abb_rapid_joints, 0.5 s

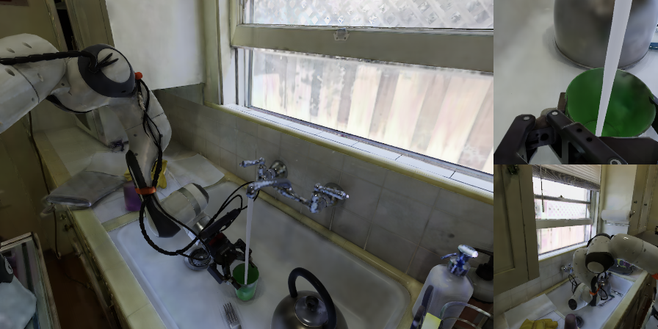R joints 34 67 -26 -110 -70 137 -14, 509 -142 -104, 18 -88 -43, -98 -20 0, 76. Camera 163 -532 547, 58 67 -47, 76 -65 1
MoveAbsJ [33.7,67.0,-26.2,-109.9,-69.6,137.2,-14.0], vmax, fine, tool0;
g_MoveTo 76.3;

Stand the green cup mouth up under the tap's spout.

MoveAbsJ [33.8,67.3,-26.4,-109.7,-69.6,137.3,-13.9], vmax, fine, tool0;
g_MoveTo 41.0;
